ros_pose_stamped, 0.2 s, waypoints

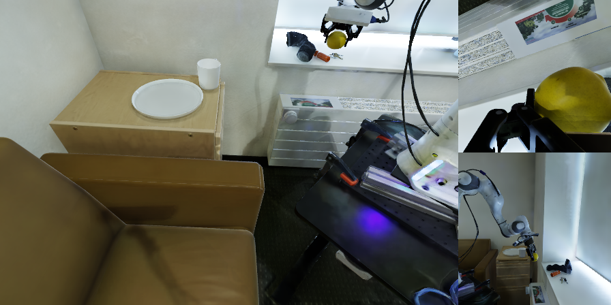R 468 -321 207, 11 -32 -94, 93 36 -1, 67. Camera 102 634 533, 48 -50 -73, -69 -72 4
pose: {position: {x: 0.4679, y: -0.3212, z: 0.2067}, orientation: {x: 0.558, y: 0.812, z: -0.103, w: 0.140}}
gripper: {position: 0.0674}

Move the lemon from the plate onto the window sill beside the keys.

pose: {position: {x: 0.4525, y: -0.3668, z: 0.2072}, orientation: {x: 0.586, y: 0.792, z: -0.103, w: 0.137}}
gripper: {position: 0.0275}
